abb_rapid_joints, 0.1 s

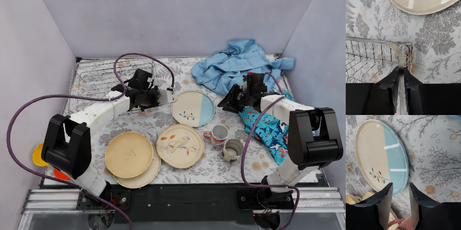R joints 6 97 55 -9 -21 38, 386 -184 73, 55 42 -73, -21 -77 -60, 26. L joints -26 96 68 -27 9 58, 380 129 112, 46 -38 -81, -89 -16 -43, 7. Camera -128 22 849, 52 2 -86, 0 -100 -2
T_ROB_R: MoveAbsJ [5.7,97.3,55.4,-9.2,-21.4,37.5], vmax, fine, tool0;
T_ROB_R: g_MoveTo 26.2;
T_ROB_L: MoveAbsJ [-26.1,95.9,68.4,-27.3,8.6,57.8], vmax, fine, tool0;
T_ROB_L: g_MoveTo 7.4;

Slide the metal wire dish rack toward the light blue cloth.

T_ROB_R: g_MoveTo 25.5;
T_ROB_L: MoveAbsJ [-30.2,106.2,80.9,-25.1,0.6,46.8], vmax, fine, tool0;
T_ROB_L: g_MoveTo 0.0;
